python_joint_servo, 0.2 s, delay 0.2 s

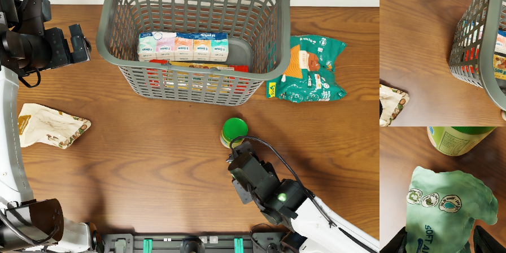R joints 43 58 24 -35 16 13, 182 -145 62, 45 3 -89, 42 -89 18, 50. L joints 9 95 107 -73 18 -4, 388 270 315, 52 -19 -83, 9 -96 28, 107. Camera 19 32 902, 33 -3 -94, -1 -100 3
right.servo_j([0.753, 1.011, 0.424, -0.608, 0.287, 0.227])
right.gripper.move(0.050)
left.servo_j([0.163, 1.661, 1.872, -1.282, 0.310, -0.071])
left.gripper.move(0.107)

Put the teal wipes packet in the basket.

right.servo_j([0.749, 1.000, 0.442, -0.611, 0.287, 0.227])
right.gripper.move(0.011)
left.servo_j([0.171, 1.628, 1.882, -1.272, 0.358, -0.101])
left.gripper.move(0.108)
